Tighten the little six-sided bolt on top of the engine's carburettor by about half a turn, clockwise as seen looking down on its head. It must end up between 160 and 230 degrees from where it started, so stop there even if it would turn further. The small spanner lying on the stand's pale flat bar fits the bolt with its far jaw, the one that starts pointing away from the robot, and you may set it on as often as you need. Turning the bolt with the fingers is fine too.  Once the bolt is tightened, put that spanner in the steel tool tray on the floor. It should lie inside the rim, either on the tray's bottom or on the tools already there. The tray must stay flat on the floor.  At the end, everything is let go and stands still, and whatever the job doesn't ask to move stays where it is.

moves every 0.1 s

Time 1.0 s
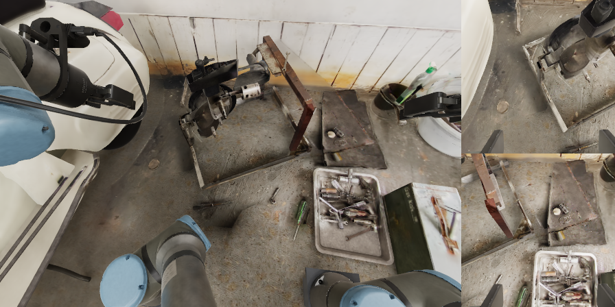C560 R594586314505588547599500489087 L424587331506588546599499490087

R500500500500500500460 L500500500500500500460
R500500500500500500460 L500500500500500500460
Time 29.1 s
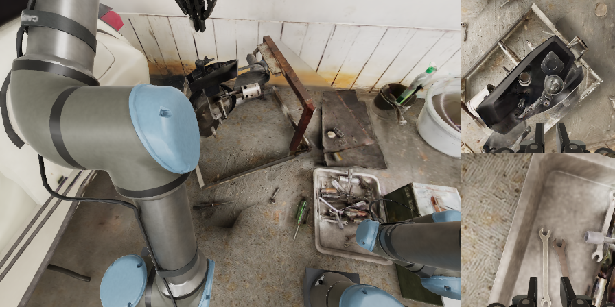C560 R620711265487599498486500599025 L470582401500600500408500540014

hold
hold
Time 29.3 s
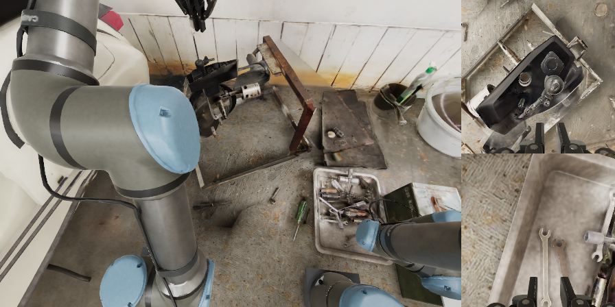C560 R620711265487599498486500599025 L470582401500600500408500540014

hold
hold
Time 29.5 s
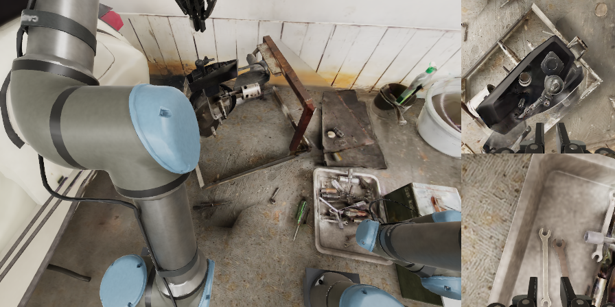C560 R620711265487599498486500599025 L470582401500600500408500540014

hold
hold
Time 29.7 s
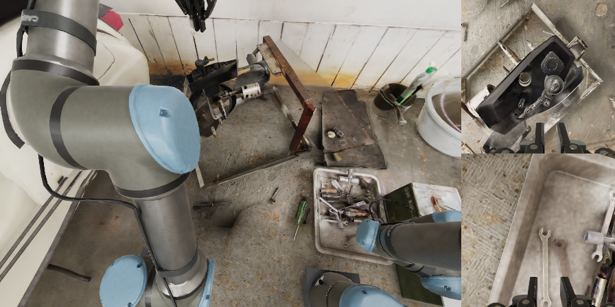C560 R620711265487599498486500599025 L470582401500600500408500540014

done
